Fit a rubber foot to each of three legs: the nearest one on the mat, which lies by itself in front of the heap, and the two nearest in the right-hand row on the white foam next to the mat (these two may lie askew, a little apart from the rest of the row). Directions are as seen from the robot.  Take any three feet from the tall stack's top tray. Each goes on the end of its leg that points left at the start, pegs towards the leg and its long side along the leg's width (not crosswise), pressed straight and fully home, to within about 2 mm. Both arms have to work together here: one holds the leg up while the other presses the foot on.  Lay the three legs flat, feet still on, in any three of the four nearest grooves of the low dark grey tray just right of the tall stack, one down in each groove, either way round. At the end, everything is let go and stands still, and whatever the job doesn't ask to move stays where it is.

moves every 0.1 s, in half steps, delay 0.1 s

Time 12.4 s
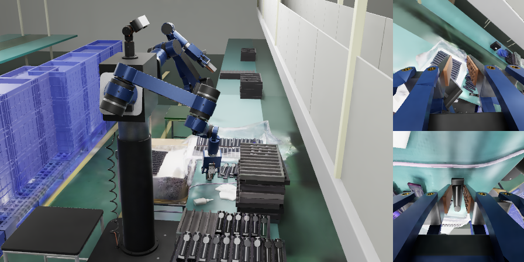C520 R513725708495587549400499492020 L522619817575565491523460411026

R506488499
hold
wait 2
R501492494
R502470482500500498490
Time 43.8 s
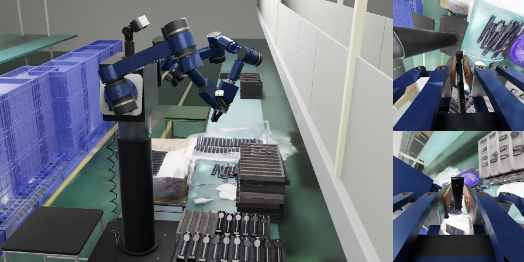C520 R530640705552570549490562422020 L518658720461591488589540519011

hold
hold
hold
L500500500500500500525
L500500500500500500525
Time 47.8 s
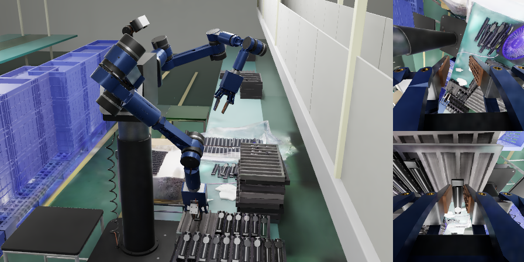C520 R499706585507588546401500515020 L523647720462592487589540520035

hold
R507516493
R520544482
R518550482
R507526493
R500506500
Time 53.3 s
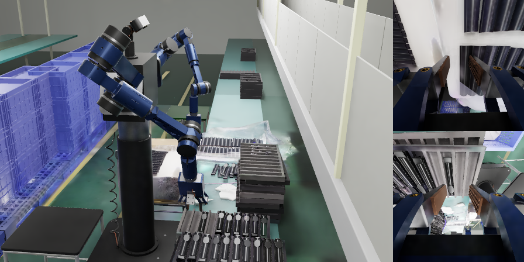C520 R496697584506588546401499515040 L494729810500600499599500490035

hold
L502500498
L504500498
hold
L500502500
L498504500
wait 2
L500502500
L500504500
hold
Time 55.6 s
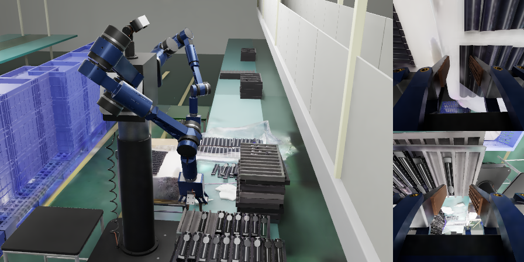C520 R496697584506588546401499515040 L493730810501600499599499490036

L480500500
L496500500
hold
hold
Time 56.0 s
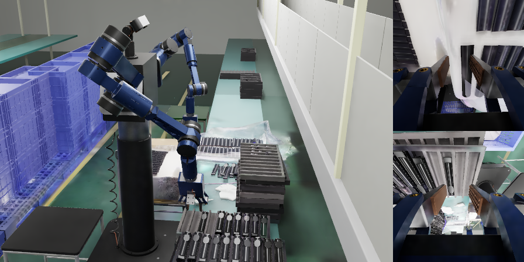C520 R496697584506588546401499515040 L489730810501600500600499490037

hold
L508498501500498500500
L526494503500494500500
L530494503500494500500
L518496500
L504498500
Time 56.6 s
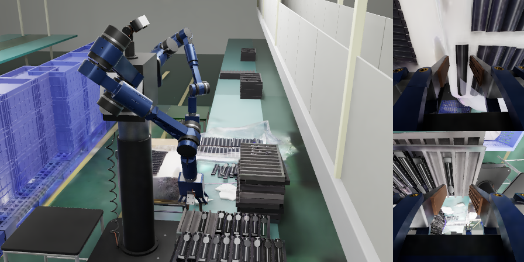C520 R496697584506588546401499515040 L492729809499600499600500493037

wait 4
L500502500
L498502498
L496502498
L496504500500498500500
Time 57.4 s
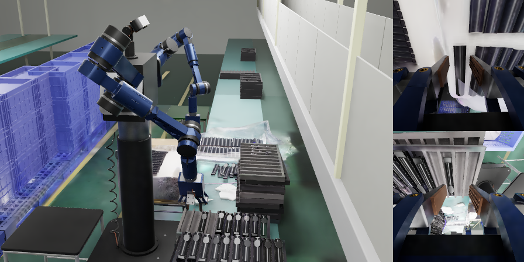C520 R496697584506588546401499515040 L493729810500600499600500493037

L496502498
L498502498
L500504500
L500506500
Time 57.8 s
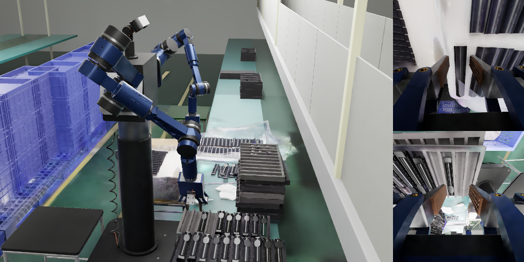C520 R496697584506588546401499515040 L492729810500600499600500494037

L502506500
hold
hold
L500502500
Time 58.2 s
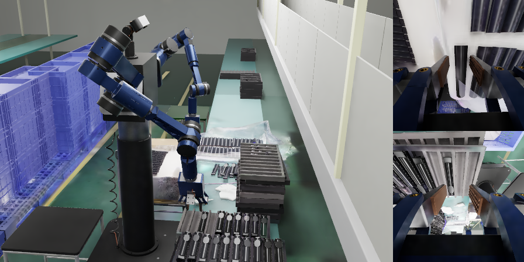C520 R496697584506588546401499515040 L492730810500600499600500494037

hold
L500502500
L500504500
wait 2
L500502500
L500504500
hold
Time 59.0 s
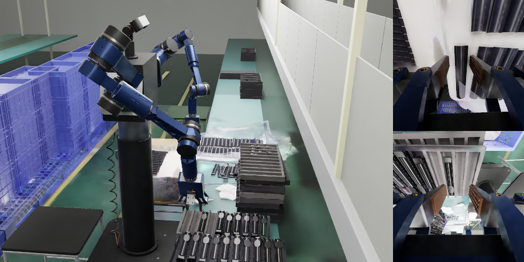C520 R496697584506588546401499515040 L492731810500600499600500494037

hold
L500502500
L500504500
hold
L500502500
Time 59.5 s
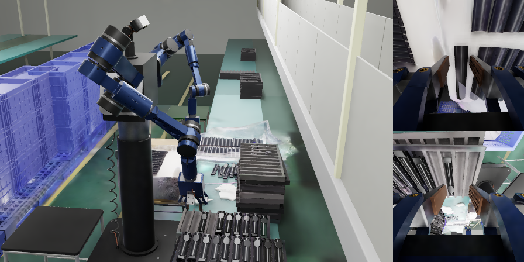C520 R496697584506588546401499515040 L492731810500600499600500494037

L500502500
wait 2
L500498500
L500496500
hold
L500498500500500500463
L500496500500500500463
L500498500500500500476
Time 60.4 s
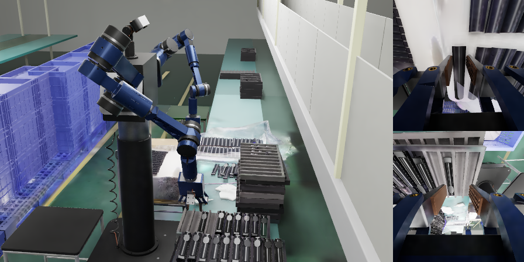C520 R496697584506588546401499515040 L493731810500600499600499495022

L500500500500500500481
L500500500500500500481
L498500500500500500481
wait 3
L500458500
L500416500
L507446507
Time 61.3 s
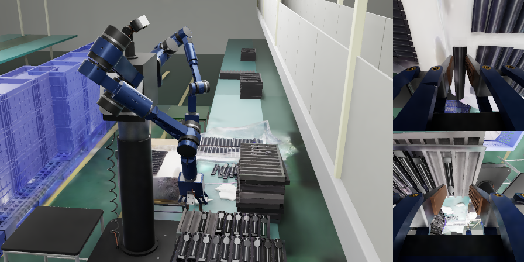C520 R496697584506588546401499515040 L491725810499600499600501494020

L506488503
hold
hold
L504502496
L518502480498498500490
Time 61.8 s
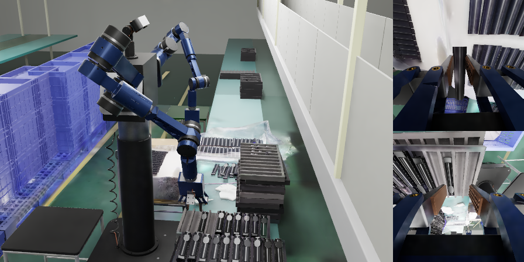C520 R496697584506588546401499515040 L492720810500600499600500494020

L536500456496496502490
L551496432494494503490
L563490409492494503490
L569478390492496503490
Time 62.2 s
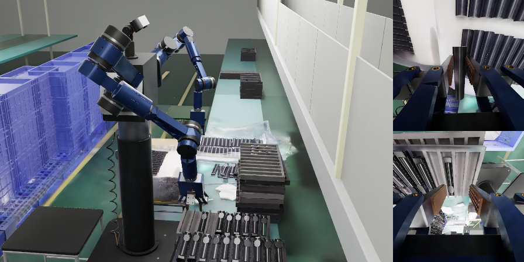C520 R496697584506588546401499515040 L500720799498600497600502498020

L567464372492498505490
L561448355493500507490
L550432346495502507490
L532420346499506506490
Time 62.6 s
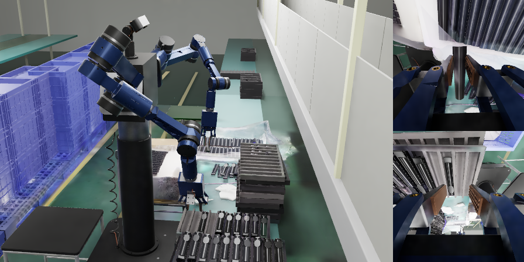C520 R496697584506588546401499515040 L513711772493599492600507501020

L516406349501510506490
L495400362501510506490
L480398373502510504490
L468406393506512503490
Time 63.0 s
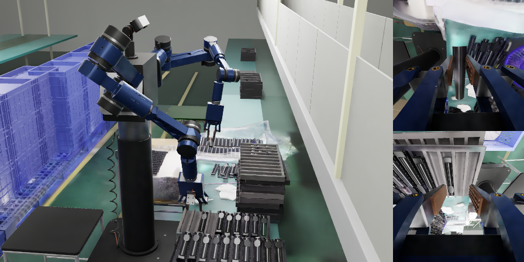C520 R496697584506588546401499515040 L515691742487599494599513496020

L462416411506512503490
L465430433506510501490
L469450455506508499490
L481472476
